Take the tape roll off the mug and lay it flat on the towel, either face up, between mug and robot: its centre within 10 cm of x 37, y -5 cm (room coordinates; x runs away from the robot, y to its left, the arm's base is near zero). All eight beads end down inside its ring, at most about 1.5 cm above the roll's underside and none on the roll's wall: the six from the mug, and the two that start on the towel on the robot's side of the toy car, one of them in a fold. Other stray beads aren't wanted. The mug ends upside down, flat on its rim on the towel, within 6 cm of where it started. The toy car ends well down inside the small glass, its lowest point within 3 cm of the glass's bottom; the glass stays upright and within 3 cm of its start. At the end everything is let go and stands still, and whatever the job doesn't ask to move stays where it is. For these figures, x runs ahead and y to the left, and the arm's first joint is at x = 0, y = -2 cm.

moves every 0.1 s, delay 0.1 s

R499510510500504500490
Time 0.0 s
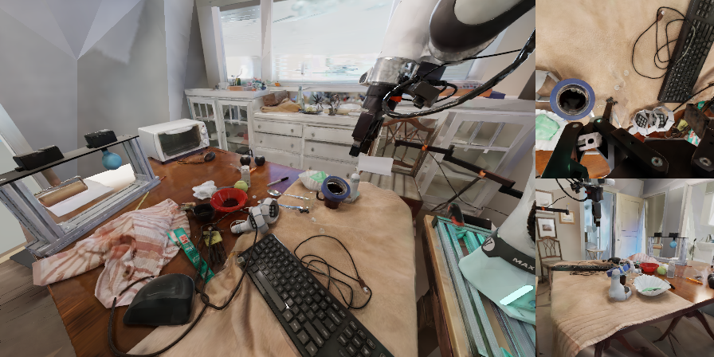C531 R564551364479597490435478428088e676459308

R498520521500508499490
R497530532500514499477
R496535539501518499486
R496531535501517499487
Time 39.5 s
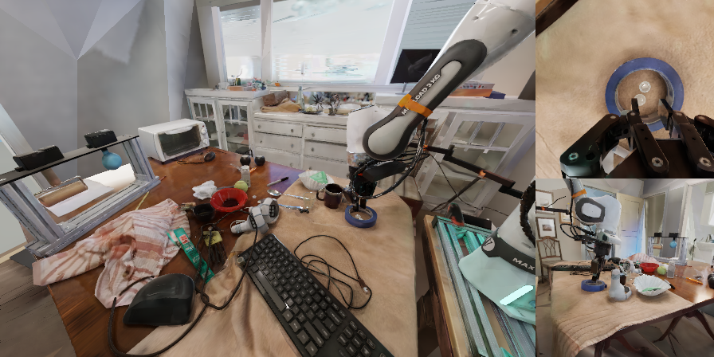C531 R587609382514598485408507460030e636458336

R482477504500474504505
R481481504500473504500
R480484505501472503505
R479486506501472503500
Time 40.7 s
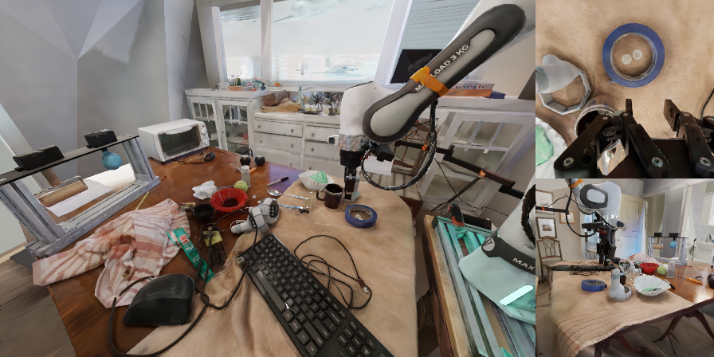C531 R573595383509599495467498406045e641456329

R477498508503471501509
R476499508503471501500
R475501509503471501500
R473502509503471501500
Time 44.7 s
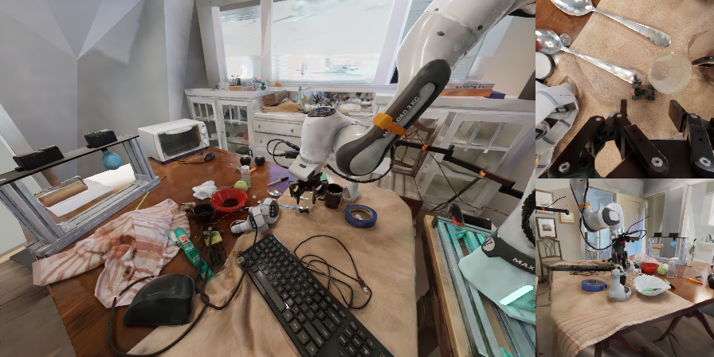C531 R537608388500598519600500503056e617466343

hold
R502497500
R502497499
R502498499
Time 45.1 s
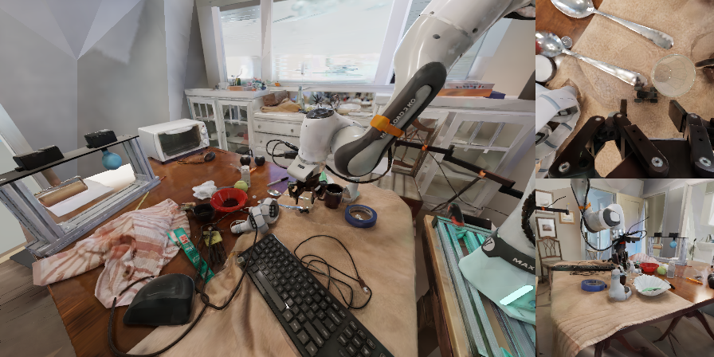C531 R537609389500598519600500502056e616466343

R502498499
R502498499
R502498499
R502498499
R502498499
R503507500503500501500
R504514500505501502500
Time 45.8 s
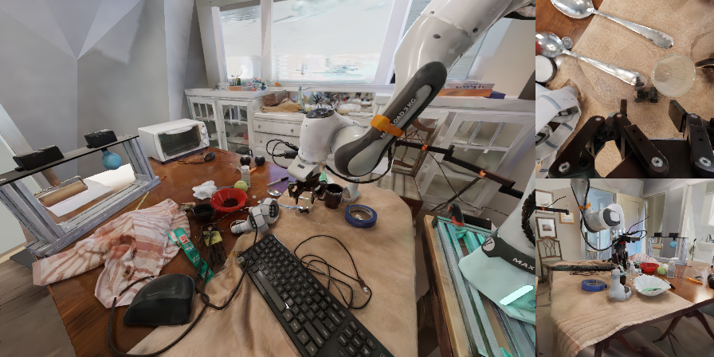C531 R537608389499598520600500501056e616467343

R504520500506502503500
R503520498504502502500
R502521498
R501519499
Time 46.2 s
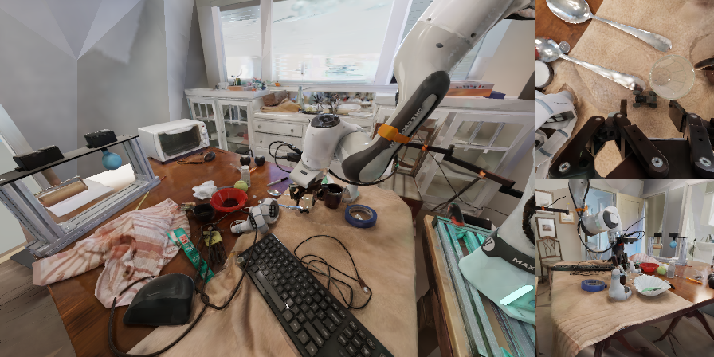C531 R538611389498597526600503500056e615467343

R500518501
R500517502
R500517502
R499517502
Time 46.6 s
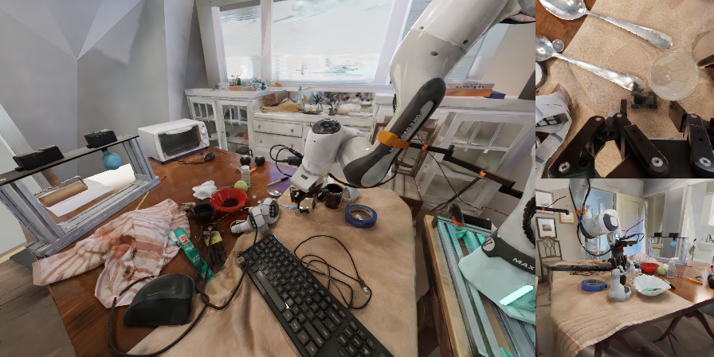C531 R539615389497596526600503500056e613468343

R498517502
R497514502
R497511502
R496509502
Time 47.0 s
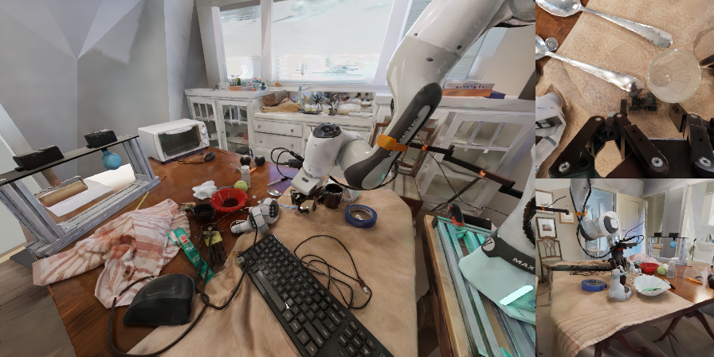C531 R539617389497597526600503499056e612469344

R495507502
R495507502
R495507502
R496507502
R497505502
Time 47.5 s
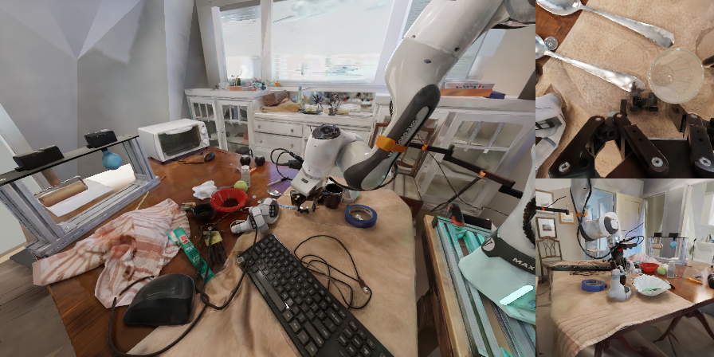C531 R539618389497597526600503500056e611470344

R498503502
hold
hold
hold
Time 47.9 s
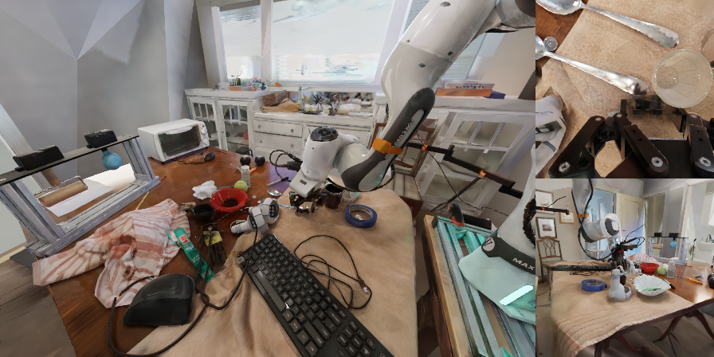C531 R538620390497597526600503499056e610471345

hold
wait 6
R501499499500500501485
R501499499500500501485
R502499499500500500488
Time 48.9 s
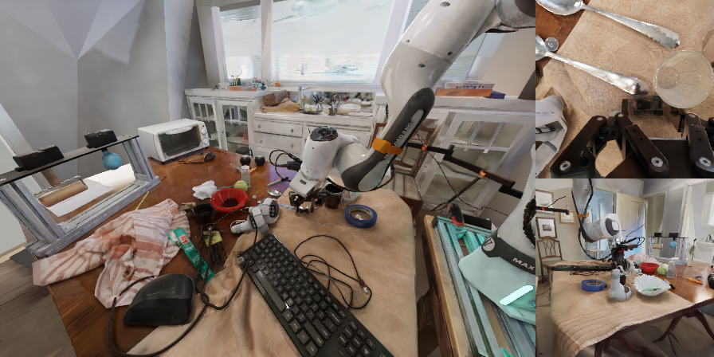C531 R538619390497597526600503500048e609471345

R502499499
R502499498
R502499498
R502499498
R502499499
R502499499
R501499499
hold
R501499499500500500460
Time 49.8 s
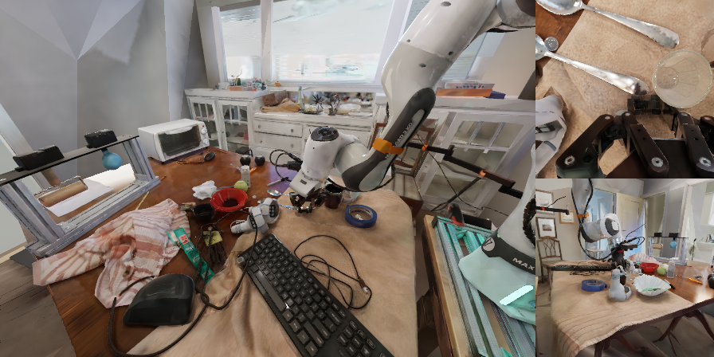C531 R538619390497597526600503500040e610471345

R501500500500500500460
R500500500500500500462
R500500500500500500464
R500500500500500500464
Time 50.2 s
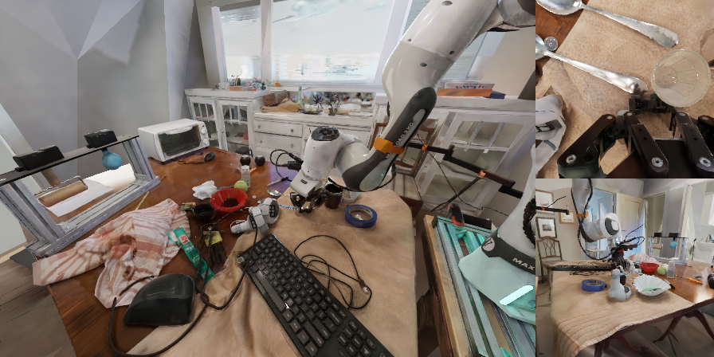C531 R538619390497597526600503500037e610471345

R500500500500500500464
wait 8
R499488496
R497477491
R498475491500507500490
R500477491499514500490
R502483494498521501490
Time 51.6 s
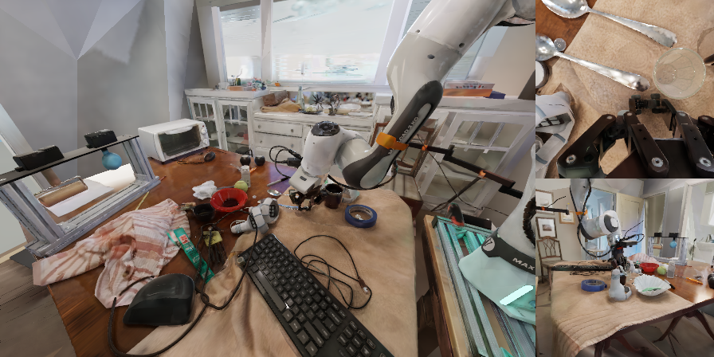C531 R537614389497596526600504497036e612469343

R503488495497524501490
R503492496497526501490
R501493497497527501490
R499493497498528501490
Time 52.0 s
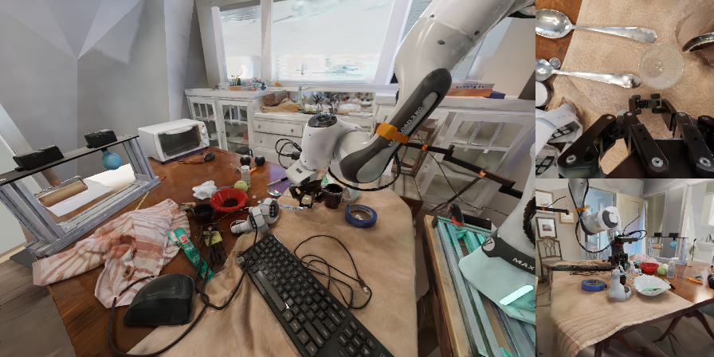C531 R538611388501597525597505477036e615467341

R496492499499528500490
R495492499499528500490
R494493500500528500490
R495493501500528500490
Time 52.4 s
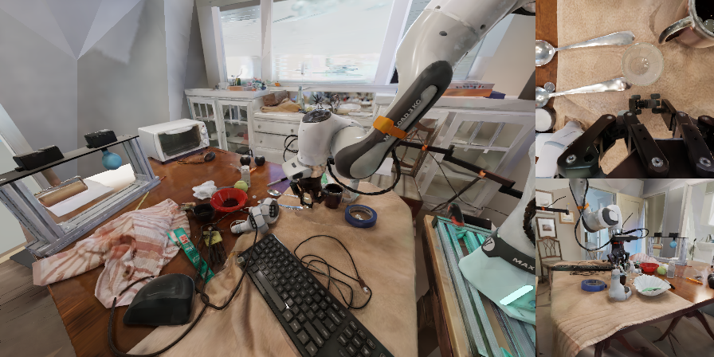C531 R539608386507597522585506447036e615466340

R495494502500528500490
R495494503501528500490
R495494503501528500490
R495495503501528499490
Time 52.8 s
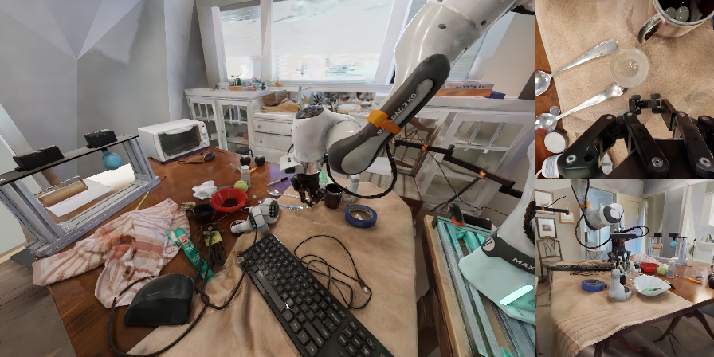C531 R539606386512597520567507426036e615466339

R495496503501528499490
R494496503502528499490
R494497503502528499490
R494499503503528499490
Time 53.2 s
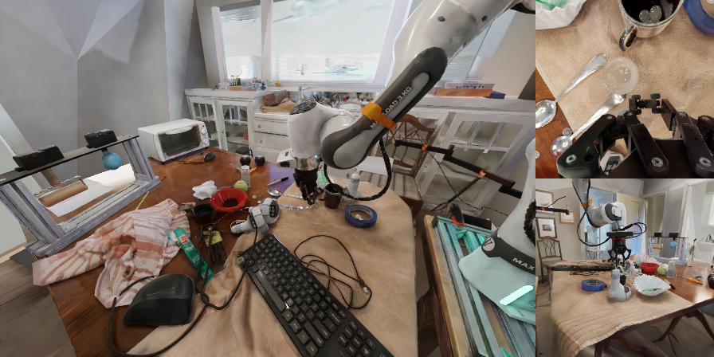C531 R540604386516597518547509412036e614466338

R493500503503528498490
R493501504503528498490
R492501504503527498490
R492502504504527498490
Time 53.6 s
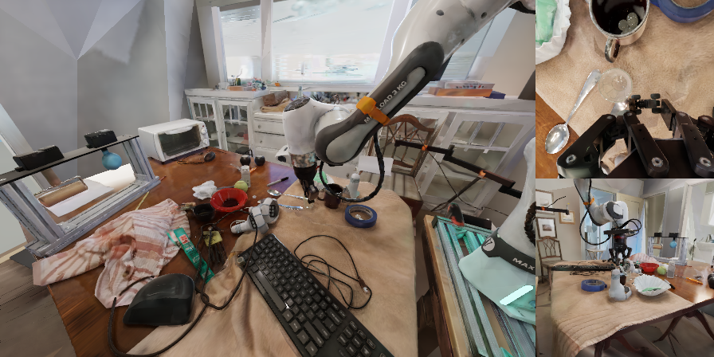C531 R541601386522596516517513402036e614466337

R493502504504528497490
R493502504504528497490
R492502504504528497490
R492502505505527497490
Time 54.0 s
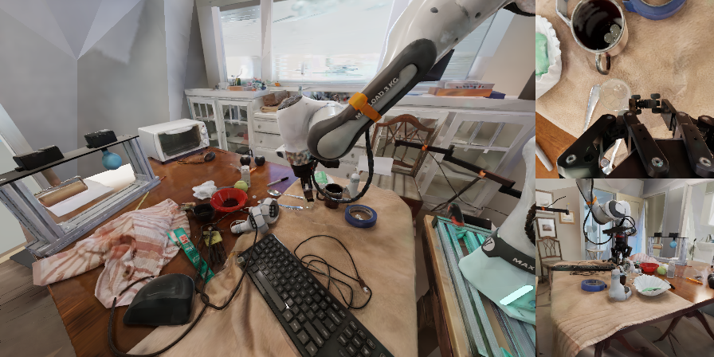C531 R541599387527595514490517402036e612467337

R492502505506527497490
R493502504506527496490
R493503504506527496490
R493503504506527496490
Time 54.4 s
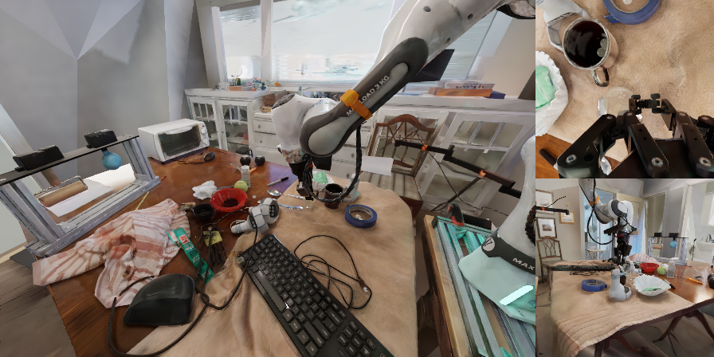C531 R541598387532594512464524410036e610468337

R492503504507527496490
R493502504507527496490
R493502504508526496490
R493502504508526495490
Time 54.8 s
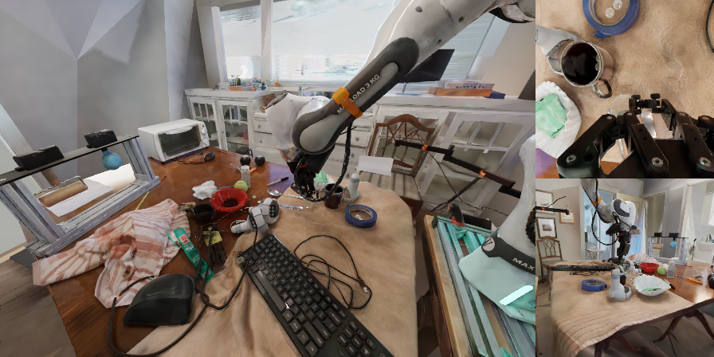C531 R542597388537592510442531425036e607470337

R493502504508526495490
R493503504508526495490
R493503505509526495490
R493503505509526495490
